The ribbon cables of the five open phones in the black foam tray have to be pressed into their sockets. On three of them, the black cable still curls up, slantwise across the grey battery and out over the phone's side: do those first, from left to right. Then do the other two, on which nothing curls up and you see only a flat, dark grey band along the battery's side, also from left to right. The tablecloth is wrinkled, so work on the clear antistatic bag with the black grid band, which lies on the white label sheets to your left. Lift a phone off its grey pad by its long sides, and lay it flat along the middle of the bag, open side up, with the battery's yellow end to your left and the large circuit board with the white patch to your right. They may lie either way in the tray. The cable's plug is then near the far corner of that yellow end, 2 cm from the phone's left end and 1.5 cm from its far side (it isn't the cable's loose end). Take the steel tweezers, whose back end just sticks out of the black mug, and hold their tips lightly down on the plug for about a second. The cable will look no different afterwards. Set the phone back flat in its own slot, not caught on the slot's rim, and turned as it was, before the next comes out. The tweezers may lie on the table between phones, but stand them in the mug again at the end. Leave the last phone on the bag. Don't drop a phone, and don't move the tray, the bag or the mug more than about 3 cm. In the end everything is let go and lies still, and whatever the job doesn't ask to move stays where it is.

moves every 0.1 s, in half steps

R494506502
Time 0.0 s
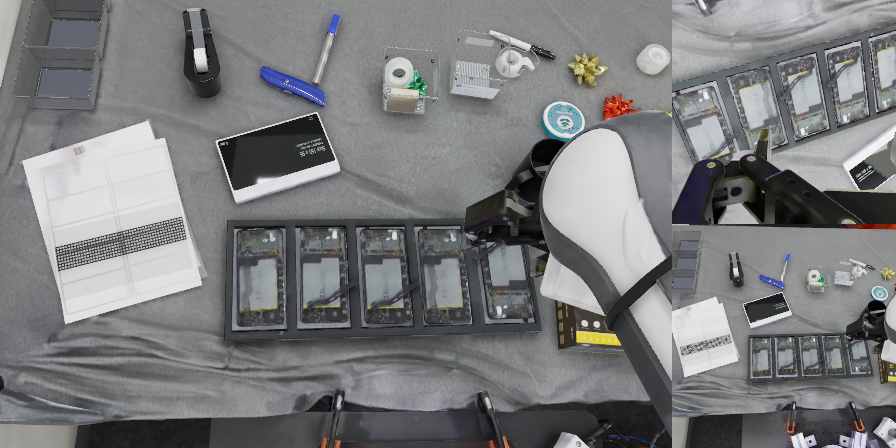C569 R557649296471596498407472522088e553547185

R491514504501498497500
R473534511501496494500
R457554519503492491500
R443570523504490488500
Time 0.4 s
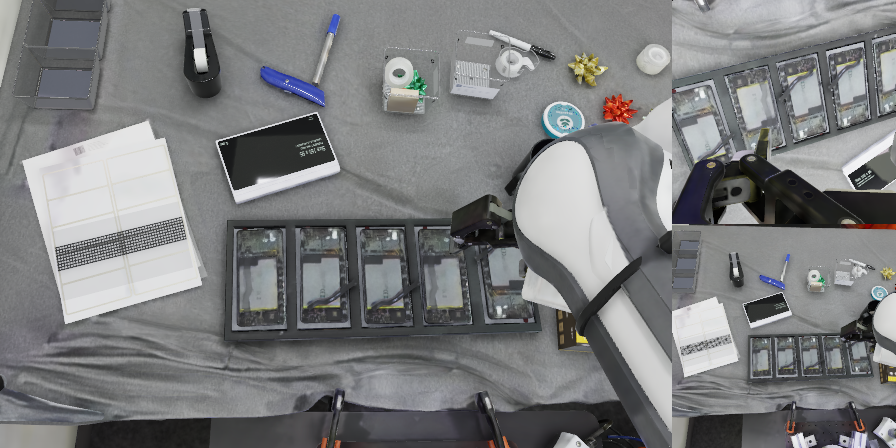C569 R554652296473596498406474520088e553546186

R436580526504492488500
R437580528504492488500
R437580528502494489500
R438578529502494489500
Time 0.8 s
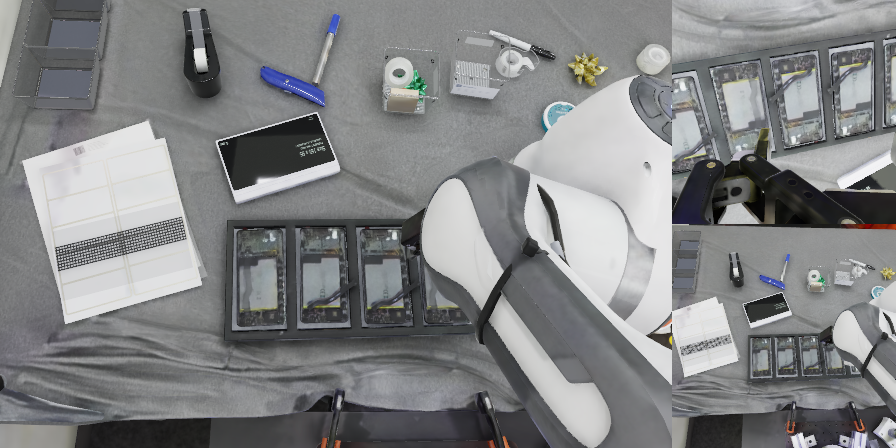C569 R545663299479598498403480513088e553544193

R438576529502494489500
R438578529501494487500
R438580529501494487500
R438580529502494489500
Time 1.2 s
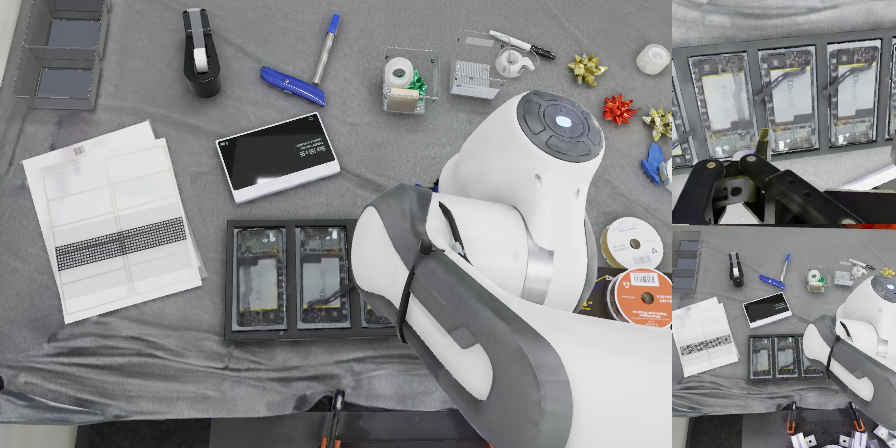C569 R537674302486599498401486507088e551542205

R438582529502494489500
R436582531502494489500
R437580532501494487500
R440580536501492487500
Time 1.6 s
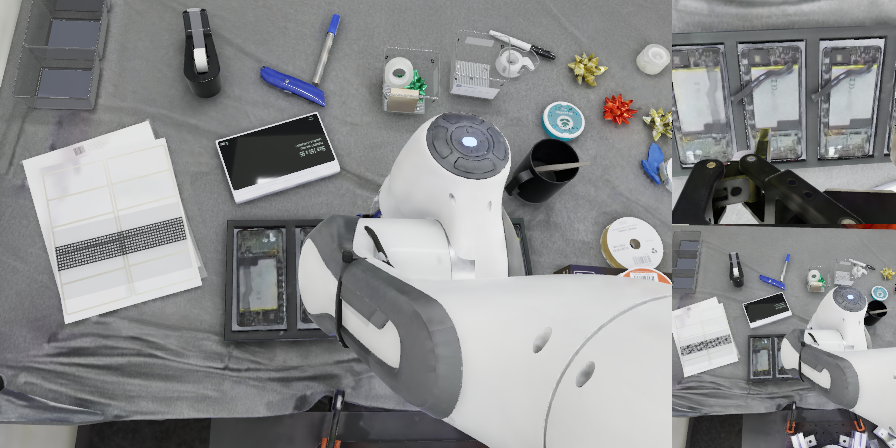C569 R527687304492600499400492502088e546543220

R439582538501492487500
R442584539502494489500
R447588536502496492500
R455586533501498494500
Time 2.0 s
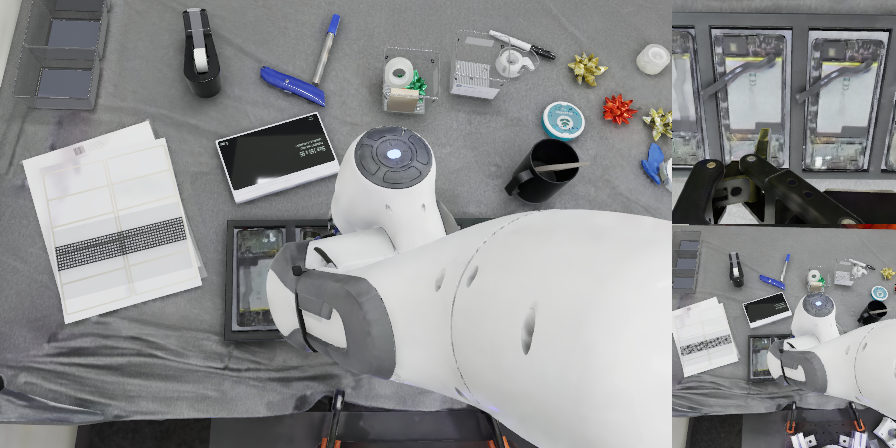C569 R519698307498600499400498497088e542546235

R462578530
R467568527501500497500
R473550525
R479540523
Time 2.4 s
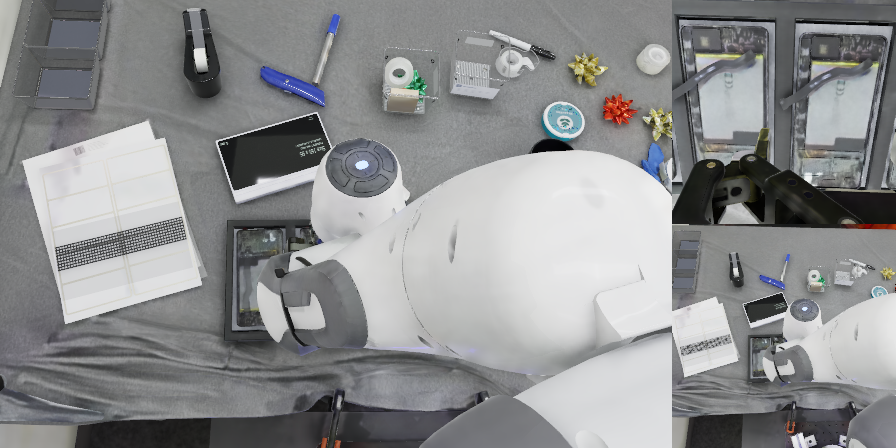C569 R515708309499600498400499496088e539550246

R484532523
R487528521
R491526518
R489524517
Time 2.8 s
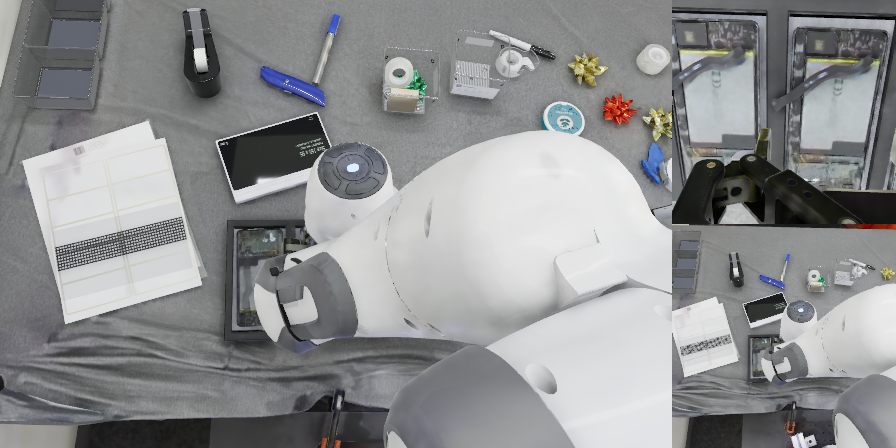C569 R514711309499600498400499496088e537552250

R491524516
R491524516
R491518516
R494514516
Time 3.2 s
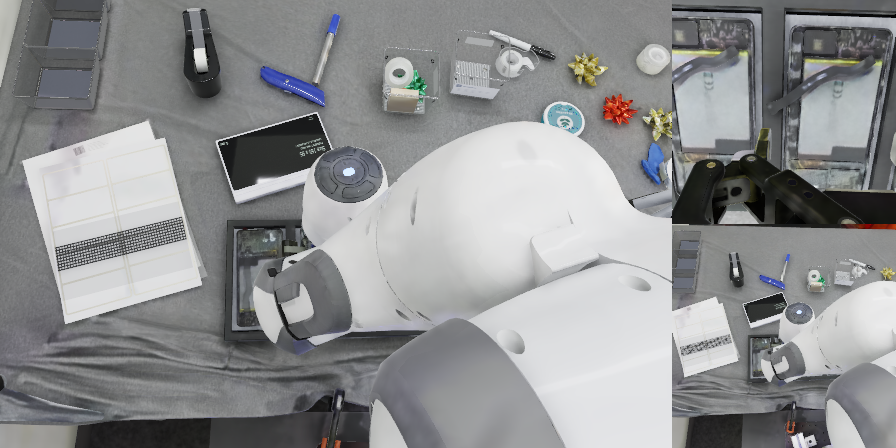C569 R513714310499600498400499496088e536554253

R494508516
R496504515
R496502512
R496502512
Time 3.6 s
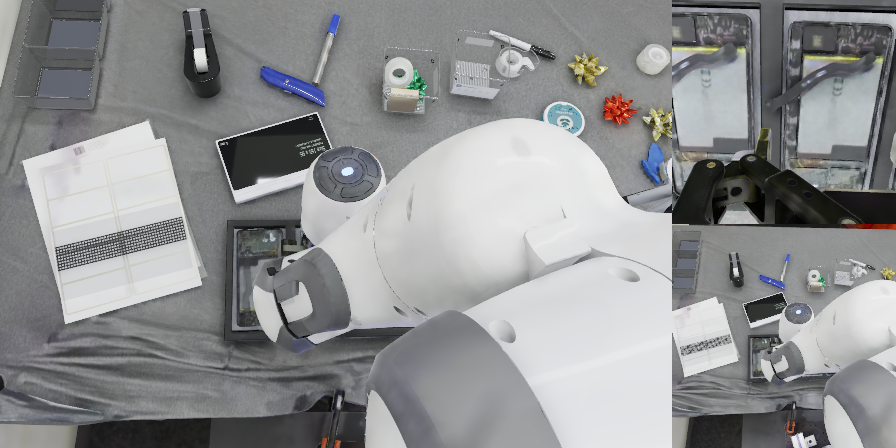C569 R513714310499600499400499497088e536555254

R497502509
R497502507
R498502504
hold
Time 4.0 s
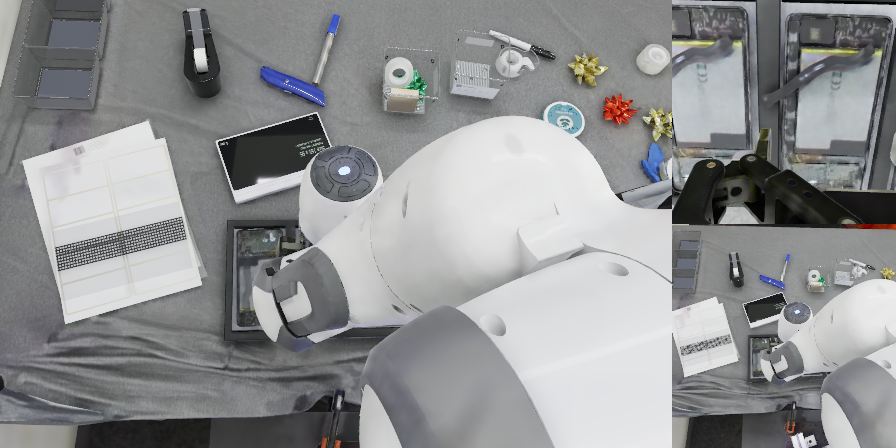C569 R512715311500600499400500497088e535555254

hold
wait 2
R500510500
R499518498
R499518498
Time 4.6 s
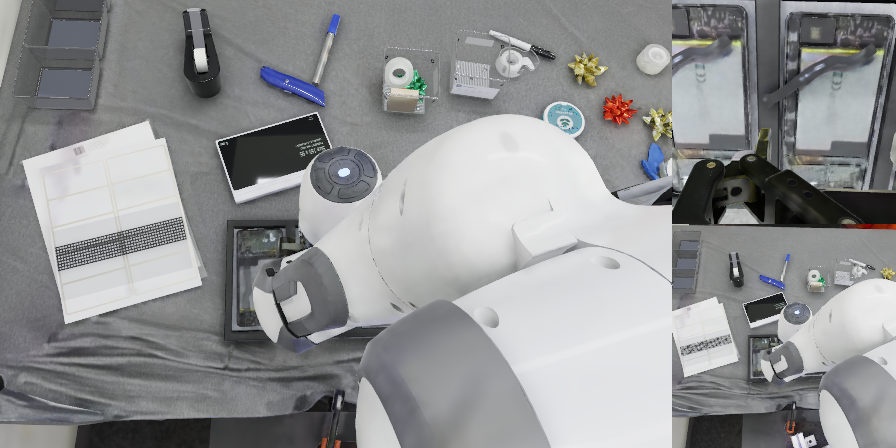C569 R512716311500600500400500497088e535556255

R497522499
R497522499
R498522501
R498522501
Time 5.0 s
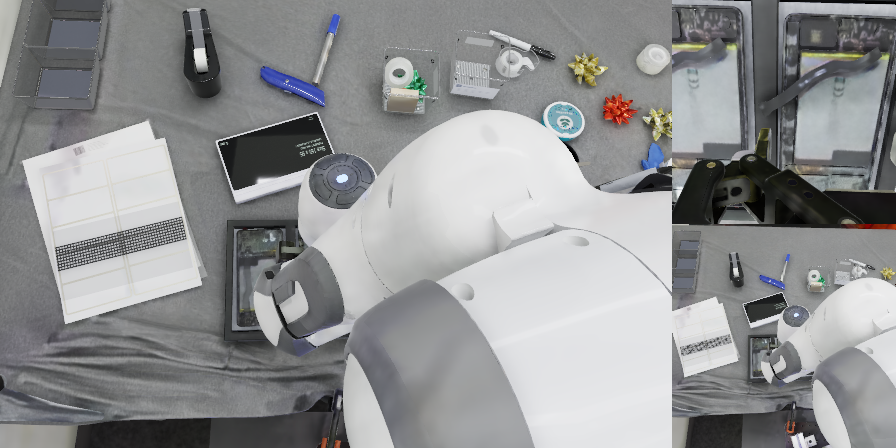C569 R512719311500600499400500497088e534557258

R498522501
R498520501
R498514501
R499508503
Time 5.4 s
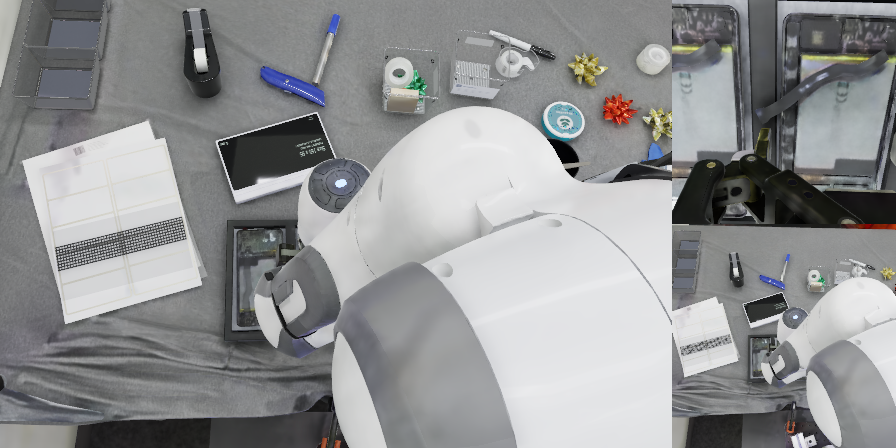C569 R512721311500600499400500497088e533559260

hold
hold
hold
hold
hold
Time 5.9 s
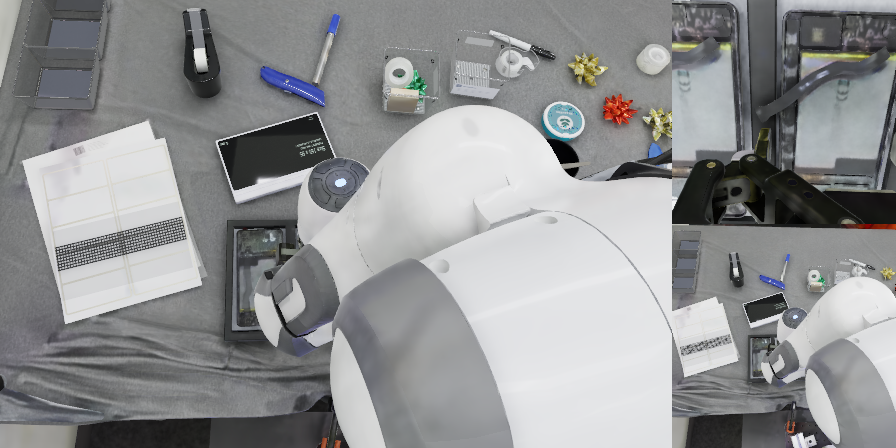C569 R512722311500600499400500497088e533560260

R500498500500500500460
R500498500500500500460
R500498500500500500460
R496500498500498500460
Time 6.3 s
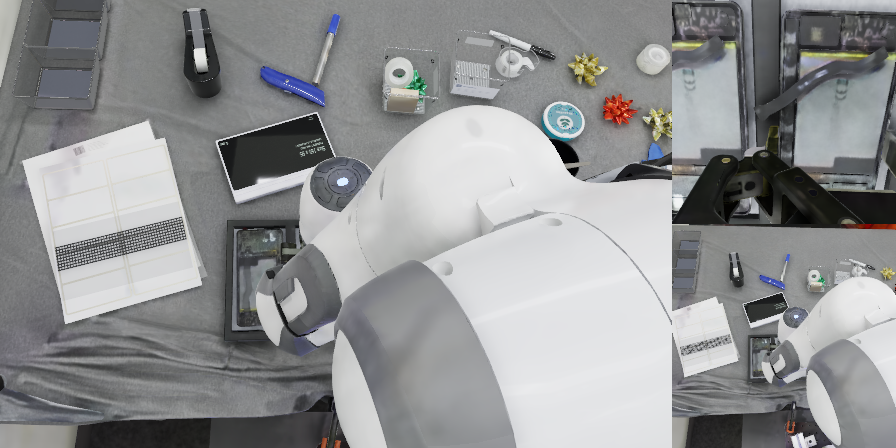C569 R513721312500600500400500497076e533559260

R495500496500498500460
R494500499500498500460
R496500498
R496500498
R496500498
R496500498
R497486499
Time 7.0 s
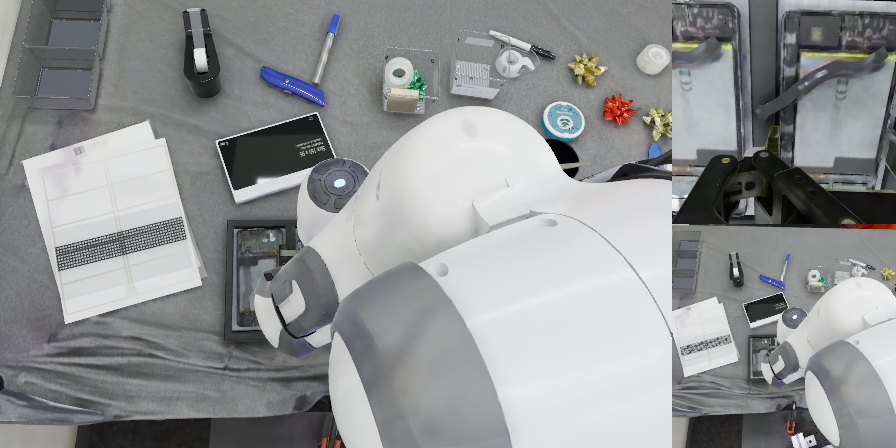C569 R512722311500600500400500496076e533559259

R500474500
R501446502500512500490
R500418500498522501490
R476414499497534499490
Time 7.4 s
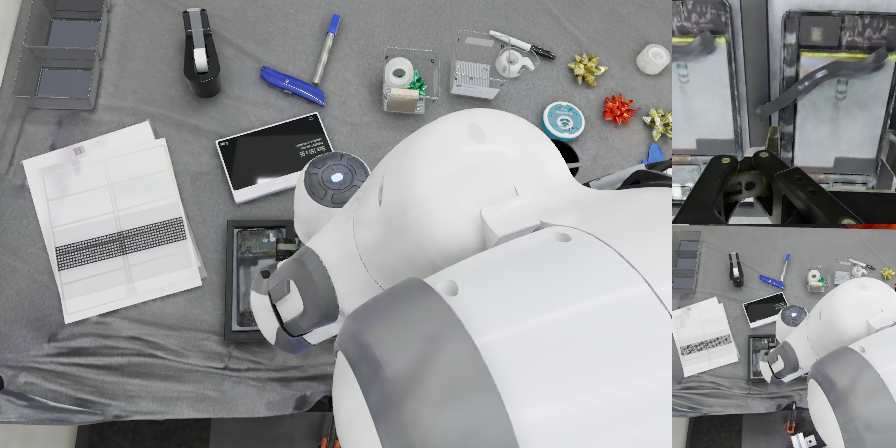C569 R511719313500600501400500499076e533558258

R451420494497542499490
R426442494496544501490
R415464494496544501490
R416482501494542499490
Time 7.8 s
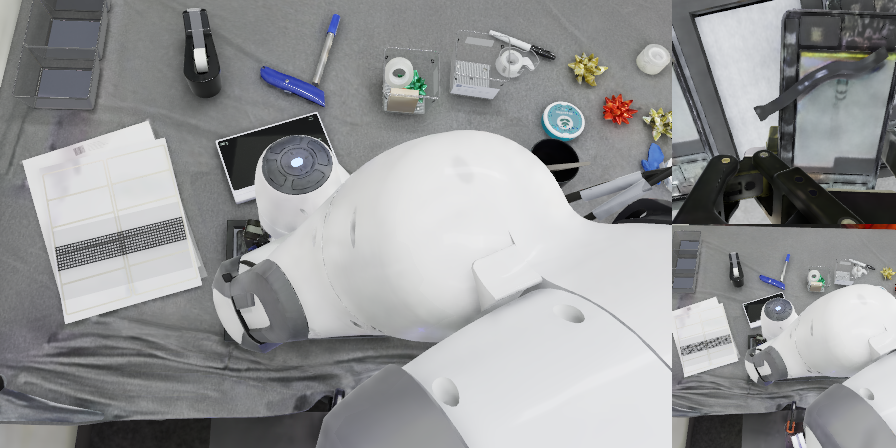C569 R498710313499600502402498521076e530554251

R418490507494542499490
R418496511493544497490
R420500513493542497490
R416502515493542497490
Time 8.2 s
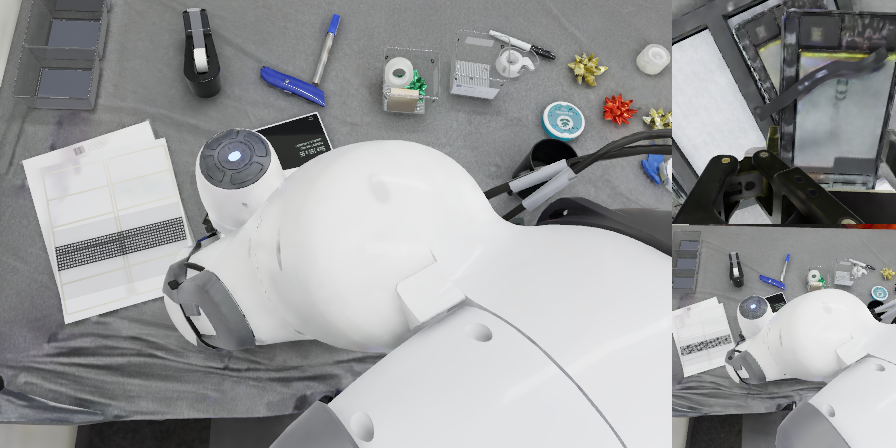C569 R484709314499600502408498540076e524556250

R415502516494542499490
R416502515494542499490
R415502516494542499490
R415502516492542498490
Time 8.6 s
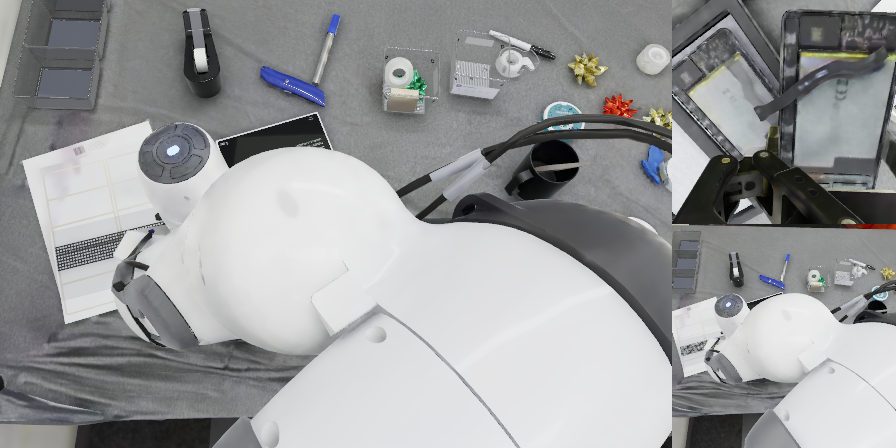C569 R470709315499600502418497557076e517559251

R416502518492542498490
R414502519493542497490
R412502520493542497490
R413502517493542497490
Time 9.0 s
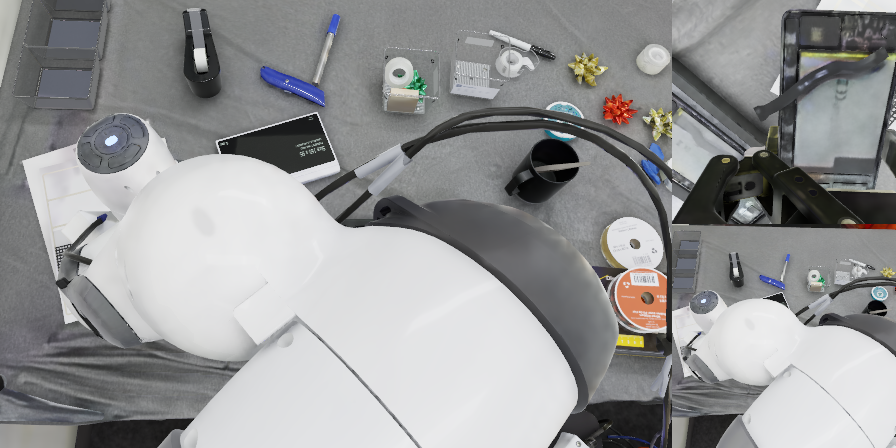C569 R456709317499600502430498572076e510563251

R411502518494542499490
R410502519494544499490
R411502518494542499490
R414514519493546497490
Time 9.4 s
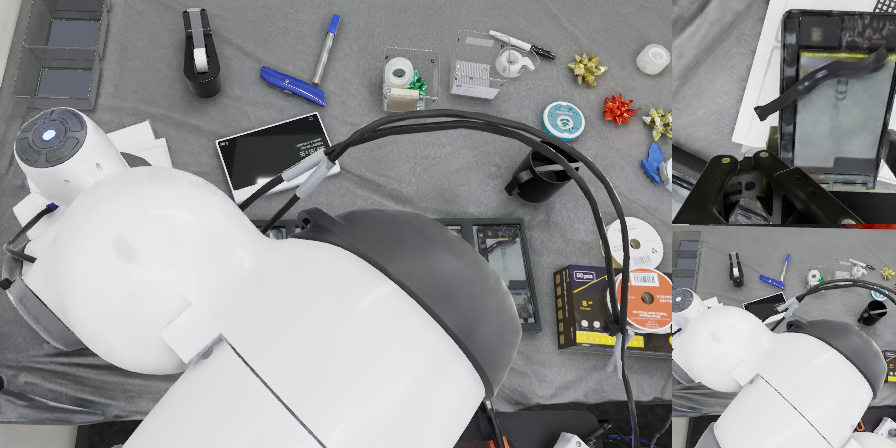C569 R441709318499600503446497584076e503568251

R424522519493544497490
R446524517493536497490
R471534514494528499490
R491538511493524500490
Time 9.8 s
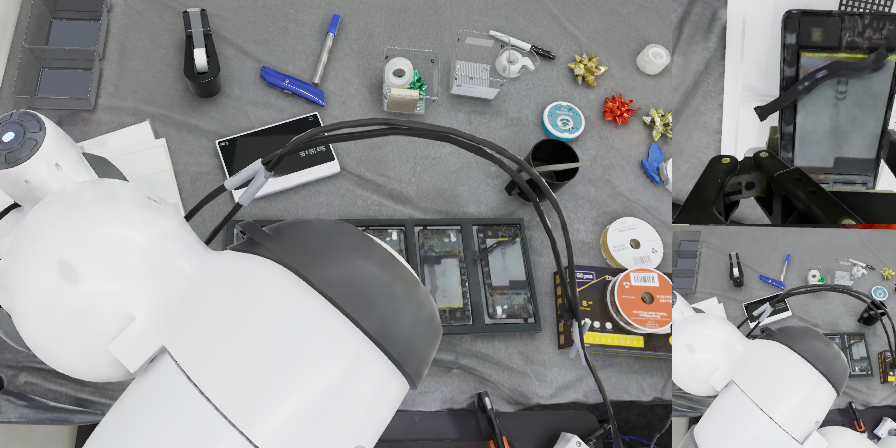C569 R433713319499600503459497591076e497574252

R502538511493522500490
R502532511494518499490
R499524510496516501490
R497516509497512502490
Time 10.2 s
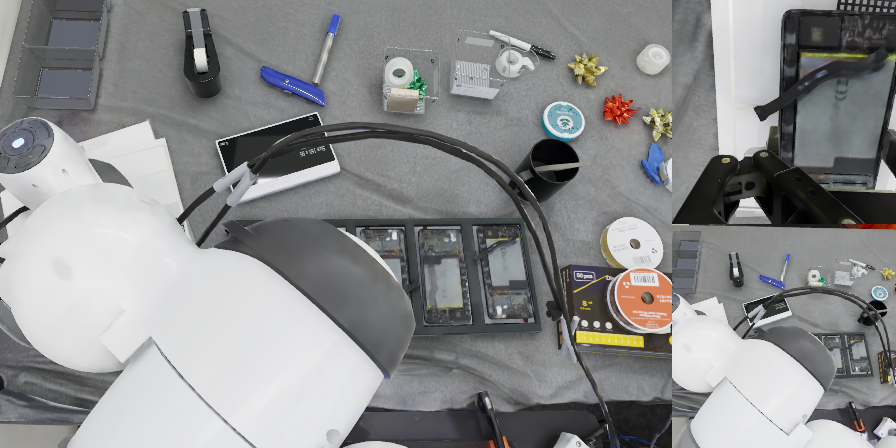C569 R433719319501600501467499594076e494578253

R497512509497510502490
R497510509497506502490
R498512508497506502490
R498514508498506504490
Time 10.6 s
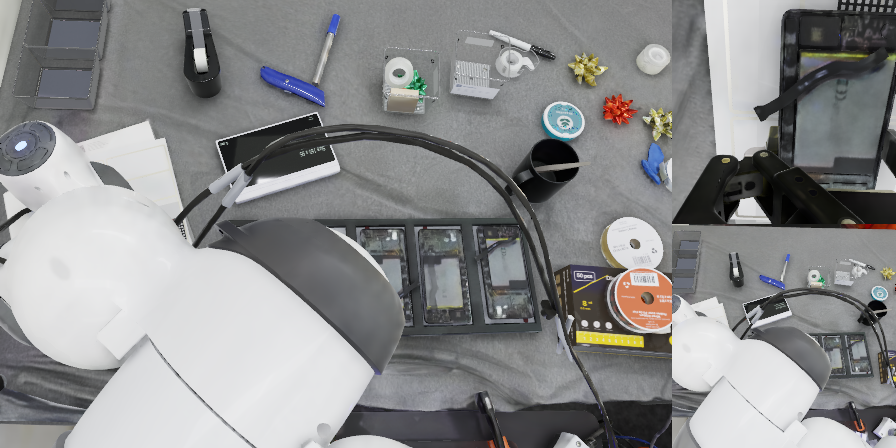C569 R433721319501600501469500595076e493580254

R498510508498504504490
R498506508
R497500509
R497496509
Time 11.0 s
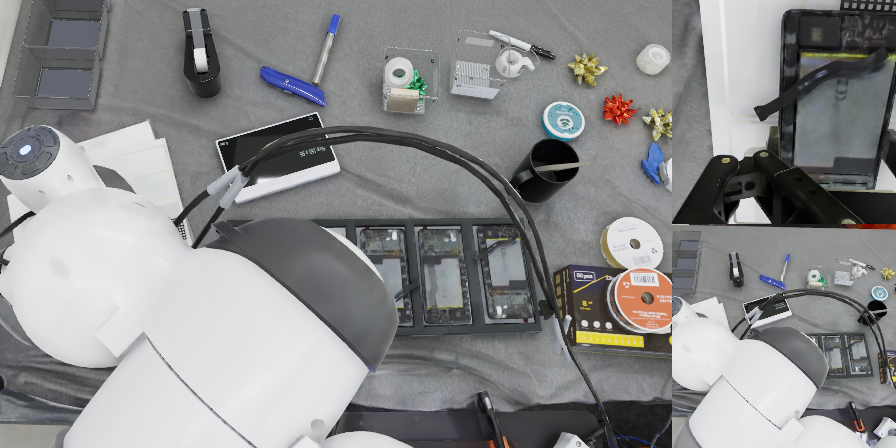C569 R433723319501600501469500595076e493581254

R497494509
R498494508
R500496507
R502498506
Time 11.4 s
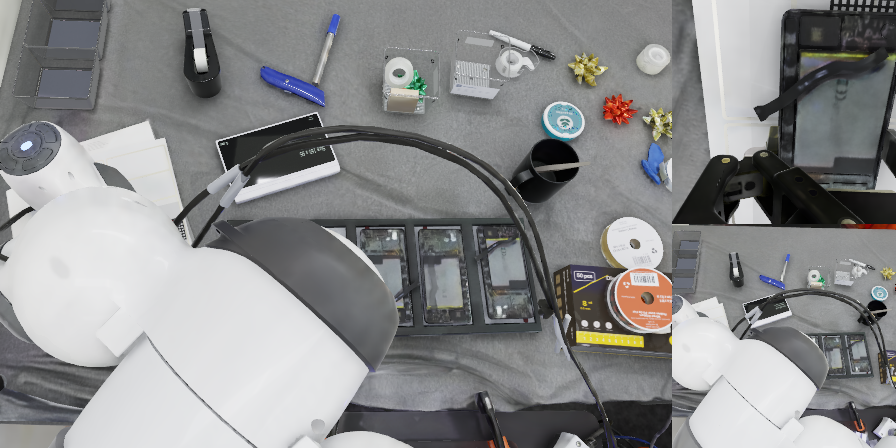C569 R433723320500600501471499596076e493581254

R502500503
hold
hold
hold
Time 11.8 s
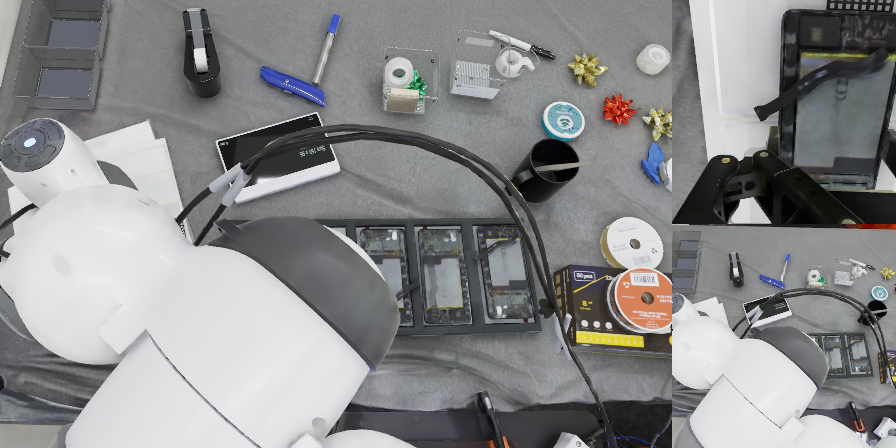C569 R433723321499600500471499596076e493581255

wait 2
R499498496
R499500496
R499502496
R501506497
R501510497
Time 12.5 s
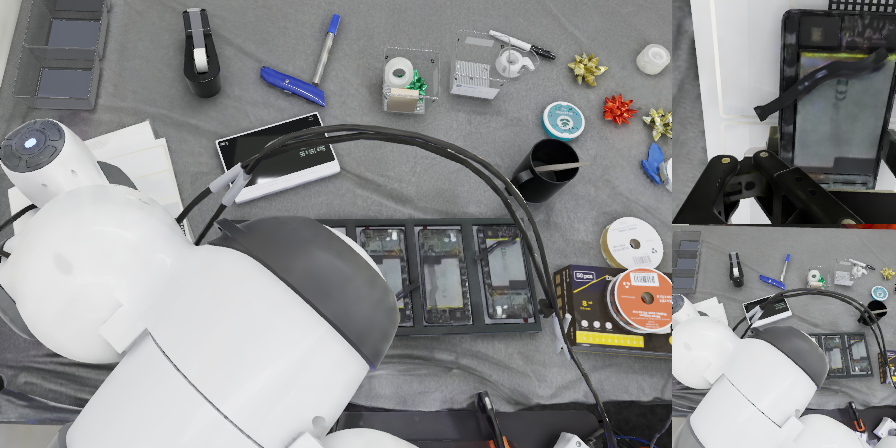C569 R433723321499600500470500595076e493582255

R502508499499502498514
R500506500499502498511
R500502500500502500511
R500500500500502500505
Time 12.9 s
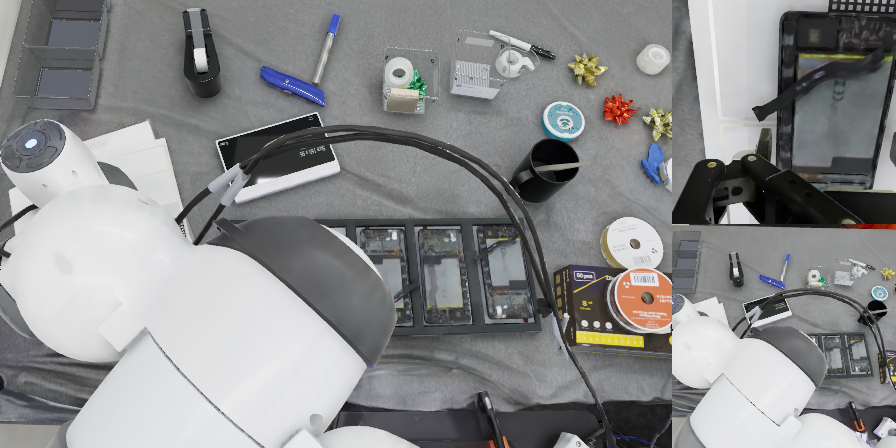C569 R433724321499600500470500595087e493582255

R502492499
R503484498
R505456497
R507428496501506502500
R544412502501510504500
